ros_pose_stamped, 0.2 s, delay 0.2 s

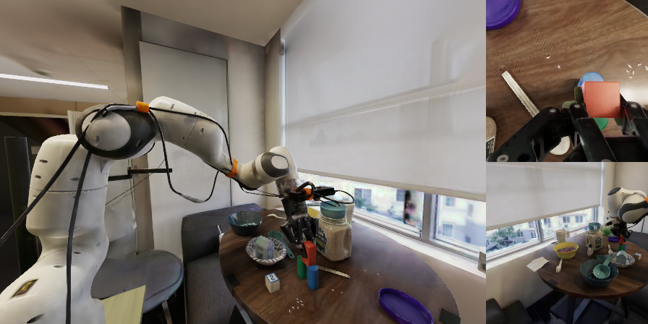R 585 -141 95, -3 -45 -89, -100 8 -1, 30. Camera 216 -457 403, 43 90 -7, 90 -44 -2
pose: {position: {x: 0.5853, y: -0.1409, z: 0.0946}, orientation: {x: 0.659, y: -0.715, z: 0.161, w: 0.169}}
gripper: {position: 0.0302}

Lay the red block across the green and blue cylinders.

pose: {position: {x: 0.5820, y: -0.1397, z: 0.1152}, orientation: {x: 0.666, y: -0.723, z: 0.126, w: 0.134}}
gripper: {position: 0.0004}
